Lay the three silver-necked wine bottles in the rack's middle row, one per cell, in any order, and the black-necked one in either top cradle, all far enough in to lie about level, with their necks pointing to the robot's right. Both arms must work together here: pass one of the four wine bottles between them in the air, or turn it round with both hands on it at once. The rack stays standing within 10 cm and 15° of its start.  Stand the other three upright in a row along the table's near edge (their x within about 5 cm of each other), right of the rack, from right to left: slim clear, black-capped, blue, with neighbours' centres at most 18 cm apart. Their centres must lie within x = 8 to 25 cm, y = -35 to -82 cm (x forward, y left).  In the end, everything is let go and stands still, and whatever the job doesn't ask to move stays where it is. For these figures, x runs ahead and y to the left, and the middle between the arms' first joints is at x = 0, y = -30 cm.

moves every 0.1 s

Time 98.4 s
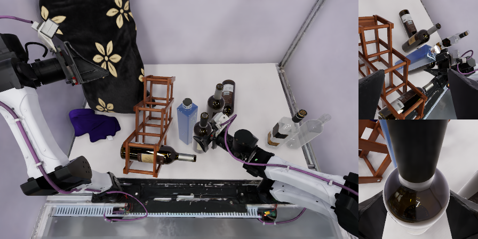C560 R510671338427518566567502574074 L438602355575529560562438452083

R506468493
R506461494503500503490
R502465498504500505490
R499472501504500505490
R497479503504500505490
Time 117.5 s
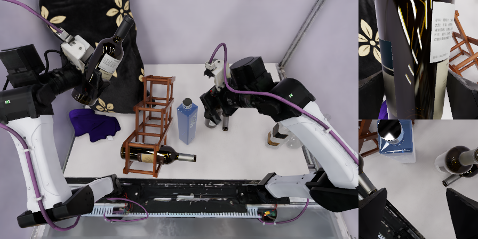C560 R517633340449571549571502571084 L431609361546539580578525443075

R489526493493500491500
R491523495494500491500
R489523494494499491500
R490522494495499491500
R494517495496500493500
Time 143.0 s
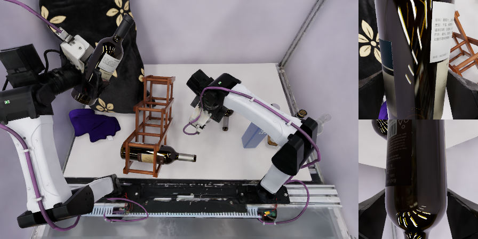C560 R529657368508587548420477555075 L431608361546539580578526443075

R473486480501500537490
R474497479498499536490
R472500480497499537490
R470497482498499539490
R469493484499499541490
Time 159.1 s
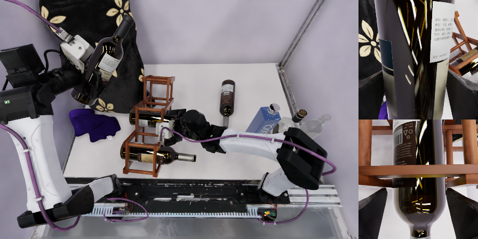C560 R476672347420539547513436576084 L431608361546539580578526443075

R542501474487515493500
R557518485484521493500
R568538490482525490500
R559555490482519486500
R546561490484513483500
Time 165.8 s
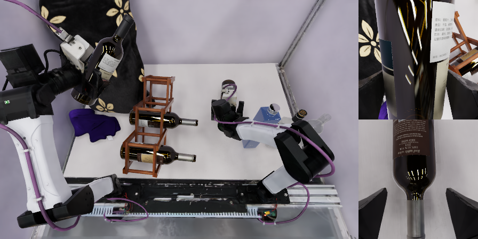C560 R546695377527551582596487477084 L431608361546539580578526443075

R504521520501497501500
R501520520501496502500
R500518520501495502500
R499517519501495502500
R499515519501495501500
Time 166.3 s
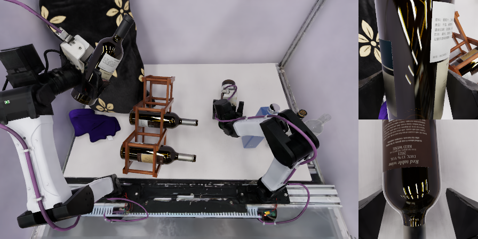C560 R549705383528552581596487476084 L431608361546539580578526443075

R498513519502495501500
R496505515502495501500
R494498512502495502500
R493497508501495501500
R493497507500495501500
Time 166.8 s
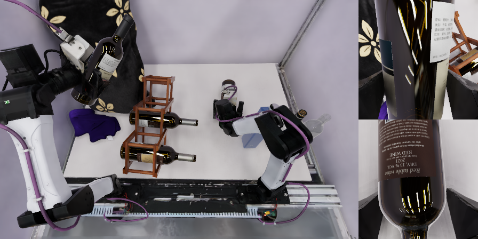C560 R550708386527551582596487476084 L431608361546539580578526443075

R493497506500495501500
R493497506500495501500
R494498505500496501500
R495498504501497501500
R497498503501498501460
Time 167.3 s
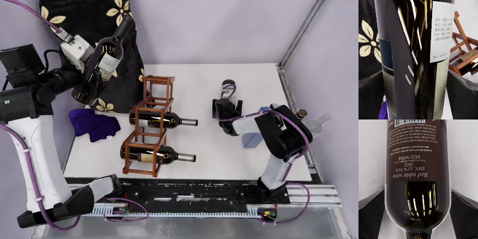C560 R548707387524551583597488480079 L431608361546539580578526443075

R499499502501499500460
R500500500500500500460
R500500500500500500460
R500500499500501500460
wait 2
R500488500502501501490
R501476500504501501490
R501468500505502502490
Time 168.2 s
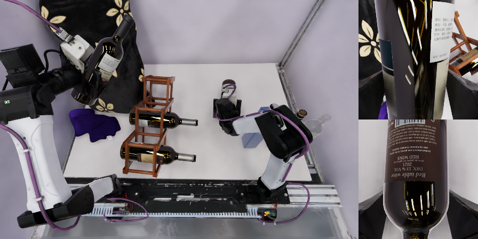C560 R548707387523551583597488480075 L431608361546539580578526443075

R501460500506502502490
R500461502507502503490
R499463506509502503490
R498465510511503504490
R498466512512503504490
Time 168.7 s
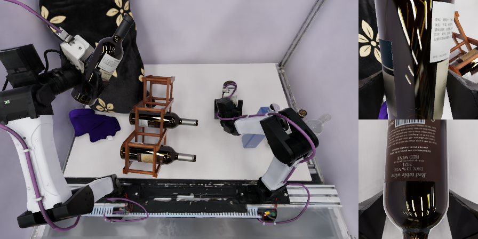C560 R549705384524554581597485481075 L431608361546539580578526443075

R498466512512503504490
R498466512512503504490
R498467512511503504490
R498471511510503504490
R499480509508503503490
R500489507506502502490
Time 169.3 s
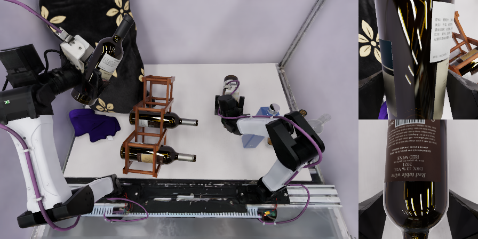C560 R549698387523548584597490479075 L431608361546539580578526443075

R500496505503502501490
R500499503
hold
hold
R499502500
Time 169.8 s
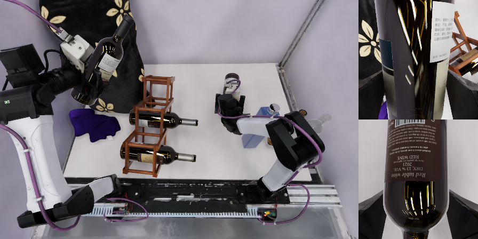C560 R549696388524546585597491477075 L431608361546539580578526443075

R499503500
R499503500
R500503500
R500503499
R500504499
R500504499
R493495500498495498490
R486486501496491497490
R476478502494483496490
R467471502491476495490
R464470500490471495490
R464470498489468496490
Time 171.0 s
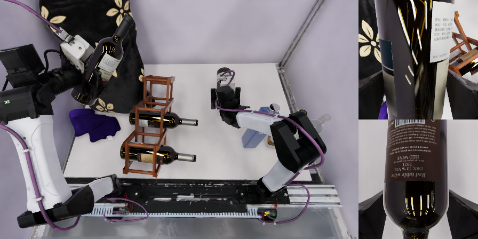C560 R541688391512550586599488493075 L431608361546539580578526443075

R467474495489466496490
R470478492488465497490
R475481491488464497490
R479481491489464499490
R483480490491464501490
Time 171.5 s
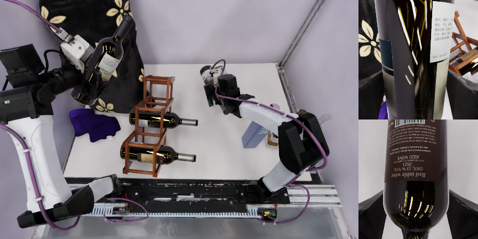C560 R533682392486560579595487528075 L431608361546539580578526443075

R483481489492463502490
R483482486493462503490
R482483485493461505490
R483485483493461506490
R483489481493460507490
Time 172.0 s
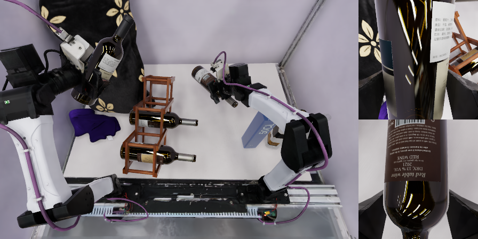C560 R532675392462564566582490557075 L431608361546539580578526443075

R484495478493460508490
R484501474492459510490
R485505470491459511490
R485504467491459513490
R484503467493458515490
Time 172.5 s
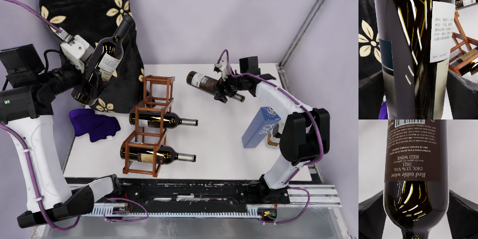C560 R534675390441566547559496581075 L431608361546539580578526443075

R483501465494458518490
R482503466495461518490
R480503467496464518490
R479501468496469517490
R476499469496473518490
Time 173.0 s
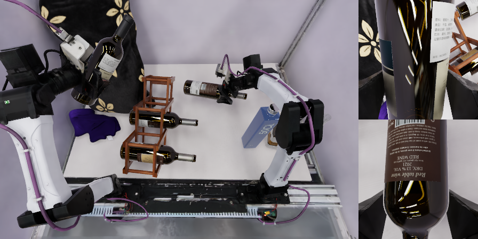C560 R535680389428564527532496595075 L431608361546539580578526443075

R476496470496477518490
R476494471495480518490
R478492472493484518490
R479490473492486517490
R480490472491488517490
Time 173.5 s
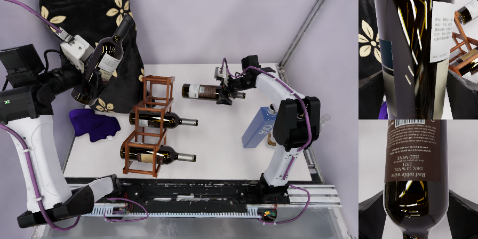C560 R533681389425562522522492597075 L431608361546539580578526443075

R481489471490489517490
R481490471489490517490
R481490471489490517490
R481490472489491517490
R483490475490492516490
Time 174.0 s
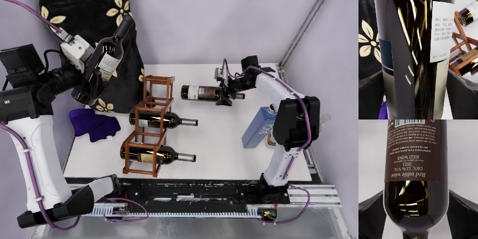C560 R532681386422560518519495598075 L431608361546539580578526443075

R485490479491493514490
R486490482493494513490
R488491486495495511490
R489490491497496510490
R491491494498497508490
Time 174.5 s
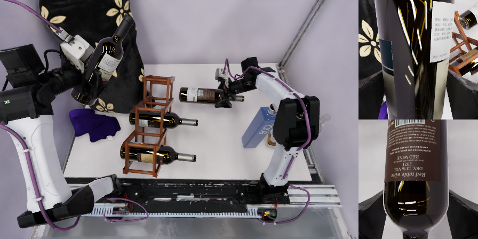C560 R530680382418556511515502599075 L431608361546539580578526443075

R493493496499498507490
R495495497500498505490
R497497498500499503490
R498499499
hold
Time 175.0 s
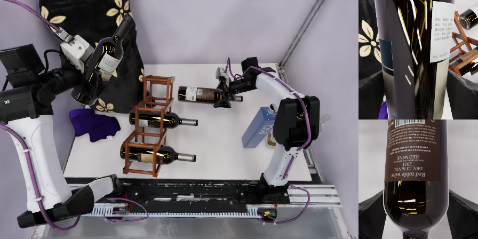C560 R529678381415551509513504599075 L431608361546539580578526443075

hold
hold
R497500502
R493499504
R490498505501501499490
R489497507
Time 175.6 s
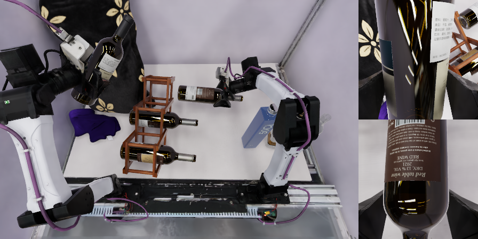C560 R528678382414551510514503599075 L431608361546539580578526443075

R486497508
R484497508501500498490
R488498508
R493498509502501498490
R497497509502502498490
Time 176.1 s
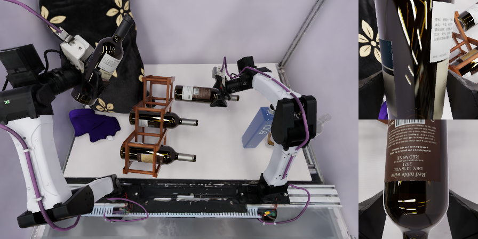C560 R525678382414550509512503599075 L431608361546539580578526443075

R498497509502502498490
R498497508502502497490
R499497507502502497490
R494498508502502497490
R490499508502501497490
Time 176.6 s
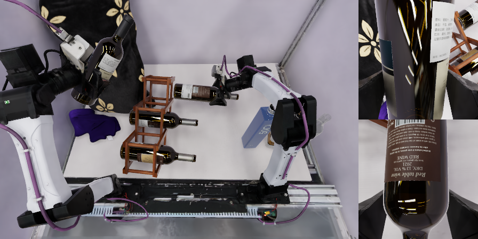C560 R523676383414550510513502599075 L431608361546539580578526443075

R492502506501501497490
R492503505501501497490
R494504505501502497490
R494503506501502497490
R493503505501502497490
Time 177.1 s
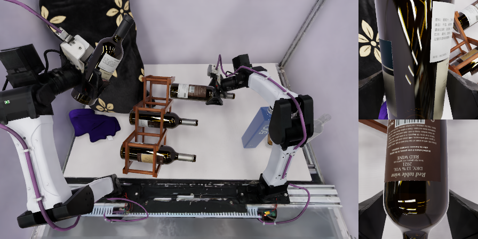C560 R519676384414550509512503599075 L431608361546539580578526443075

R493503505501502497490
R493503506501502497490
R495502506502502498490
R497502506502502498490
R499501506502502498490
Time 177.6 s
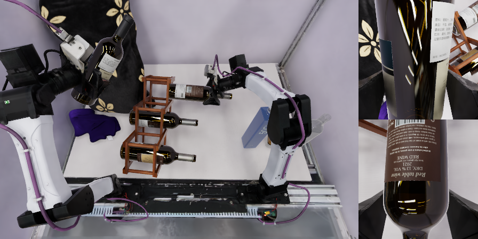C560 R517676384414550509512503599075 L431608361546539580578526443075

R501502505502502498490
R502502505502502498490
R502502505502501497490
R502503503502501497490
R501502502
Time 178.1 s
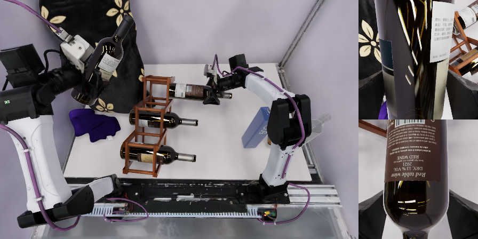C560 R517677385415551511514502599075 L431608361546539580578526443075

hold
hold
hold
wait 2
R492499501
R484498501501499501490
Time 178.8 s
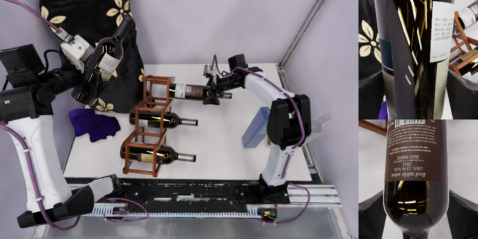C560 R516677385416552511514501599075 L431608361546539580578526443075

R474498503
R468497505
R467497508
R471497509
R476498509
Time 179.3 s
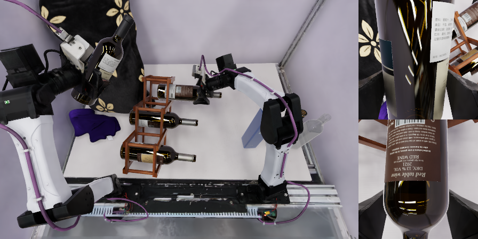C560 R504677385415552509511500599075 L431608361546539580578526443075

R482498508
R486498507
R488498507
R489498506
R489499506501501501490
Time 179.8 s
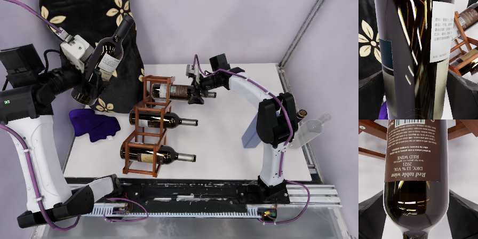C560 R499677386415552509511501599075 L431608361546539580578526443075

R490499506
R489499506
R491499505
R493498504
R496498504
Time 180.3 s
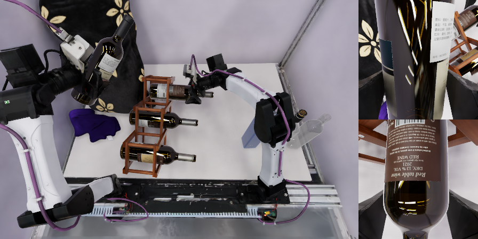C560 R496677386415551509511501599075 L431608361546539580578526443075

R498498504
R498498504
R498498504
R498498504
R499498504
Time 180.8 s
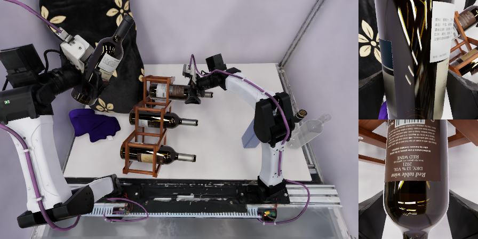C560 R496677386415552509512502599075 L431608361546539580578526443075

R500498504
R500498503
R500498502
hold
hold
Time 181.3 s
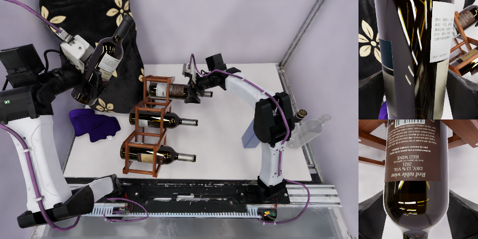C560 R495677387415551510512501599075 L431608361546539580578526443075

hold
R495499501499500500490
R488499502
R481499502
R477501500499500499490
R482503498
R484502500
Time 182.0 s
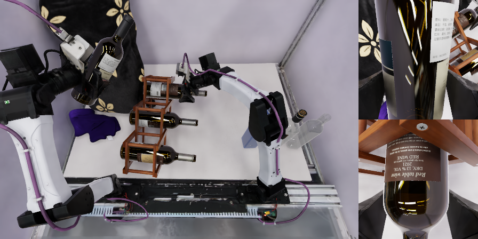C560 R489677388415551509511501599075 L431608361546539580578526443075

R488501502
R488500504
R489499503
R492500501
R493502501
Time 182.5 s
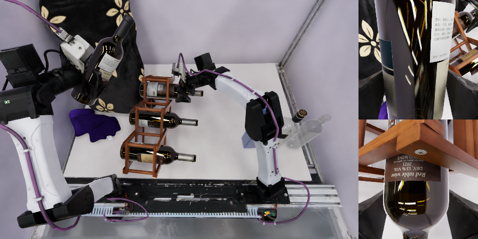C560 R485677388415552509512502599075 L431608361546539580578526443075

R494504502
R493505503
R493505503
R494503502
R496502501
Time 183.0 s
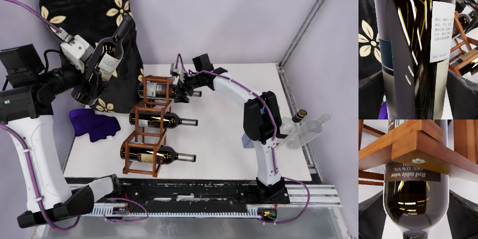C560 R483678389415551509512502599075 L431608361546539580578526443075

R498502501
R498502500
R498502501
R499502501
hold
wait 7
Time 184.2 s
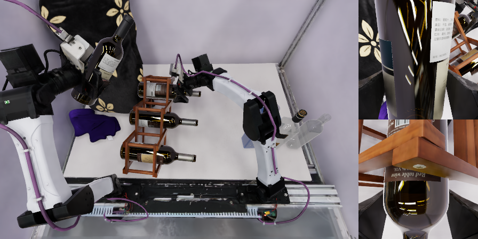C560 R482678389415551510512501599075 L431608361546539580578526443075

R505516497496502496514 L504500498499504502490
R509530494492503492510 L509501496498507505490
R510532494492503492510 L509501495498507505490
R510522492490503492500 L518509490496512508490
R510510490490502492500 L524518484494515510490
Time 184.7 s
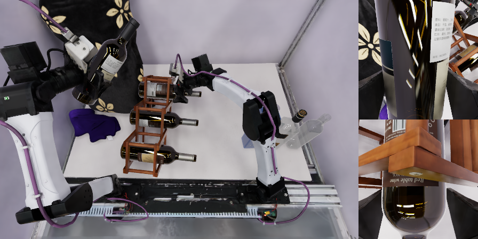C560 R482678390415551512513499599083 L433609360549543576572528437075

R510493490490502492500 L528526480492518512490
R511483488490502492500 L527532479491519514490
R512489488490502492500 L519529483492514512490
R519489488491502495500 L516532485492513512490
R526491486491501496500 L514534485491512512490
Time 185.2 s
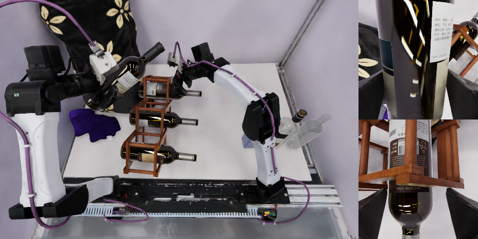C560 R481665391415551513514497599084 L444617354558553562553532422075

R532486484491501497500 L515539484490513512490
R528486483492500498500 L510532487491509509490
R534474484494500500500 L511534486490510510490
R537468482496500501500 L513536484490511511490
R537471481496499501500 L515536482490512511490
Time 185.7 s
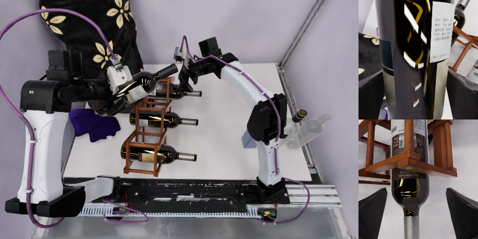C560 R488658391414549515516498599084 L450626350560563550538532413075

R537474481496499501500 L517543479488514513490
R534480479496498501500 L516545478488515515490
R527492479494498499500 L512539481489513513490
R520502479492497498500 L512542480489514514490
R515511480491498497500 L510542482489513514490
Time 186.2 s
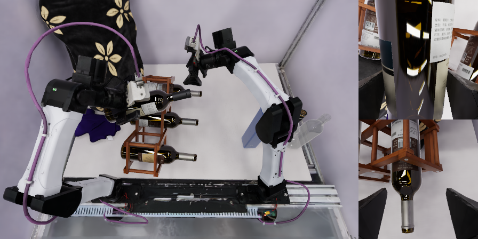C560 R495647391412543517516494598084 L457637345558574534518528406075

R512515481490498496500 L510539482490512513490
R513515482490498496500 L508536484491512512490
R513515482490499496500 L504532486492510511490
R512515483491499496500 L503530486493509511490
R512514484491499496500 L503528487493508510490
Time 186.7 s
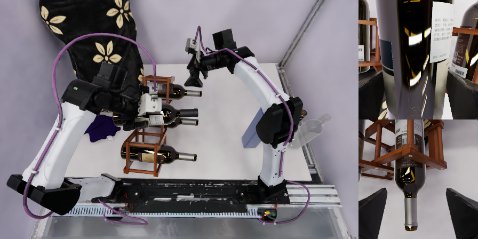C560 R496649389412545515515497599084 L462647341554581521503524403075

R509510487493499497500 L501523489494506508490
R506505490495499498500 L500521491494505507490
R503503493496500499500 L499519492495505506490
R501502495 L500519491495505506490
R500502498 L500520491495505506490
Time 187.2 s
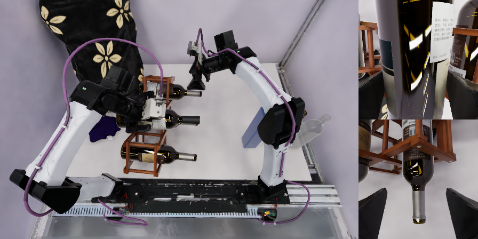C560 R499650386413548512514501599084 L463651340552583517497522402075

L499520490495505507490
L499518491495505506490
L498516492495504506490
L497513492495503505490
L496512492495502505490
